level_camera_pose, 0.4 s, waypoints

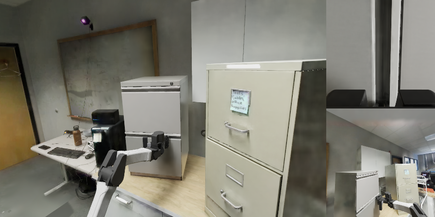R 10 458 1101, 5 4 100, 1 -100 4, 10. Camera 779, -1 23 97, 100 5 0
R502615525505504600501400504010

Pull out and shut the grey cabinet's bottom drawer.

R504615531506503600501400503011
